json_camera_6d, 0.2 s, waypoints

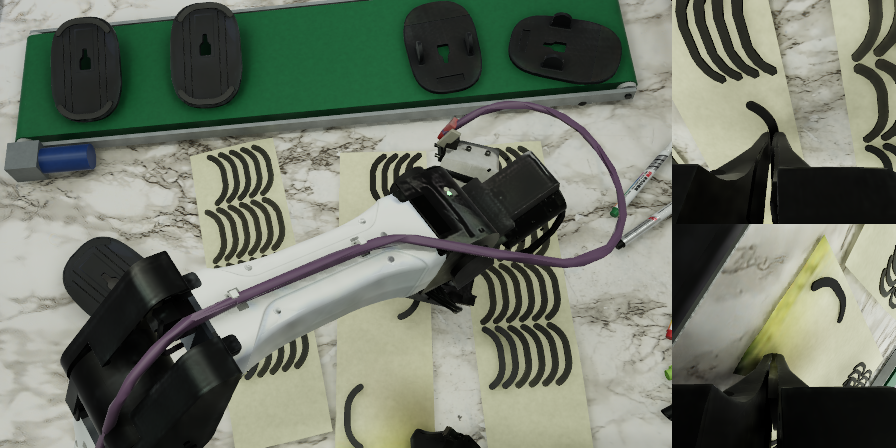R 83 224 809, -54 4 84, -61 -70 -36, 0. L 89 62 846, 2 3 100, 97 24 -2, 4. Camera 852, -9 -38 -92
{"right": {"position": [0.083, 0.224, 0.809], "rotation": [-0.577, 0.709, -0.405, -0.613, -0.704, -0.358], "gripper": 0.000}, "left": {"position": [0.089, 0.062, 0.846], "rotation": [0.237, -0.971, 0.029, 0.971, 0.236, -0.023], "gripper": 0.004}}

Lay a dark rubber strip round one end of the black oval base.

{"right": {"position": [0.090, 0.230, 0.814], "rotation": [-0.583, 0.705, -0.405, -0.632, -0.706, -0.320], "gripper": 0.000}, "left": {"position": [0.089, 0.061, 0.844], "rotation": [0.239, -0.971, 0.026, 0.971, 0.239, -0.022], "gripper": 0.000}}
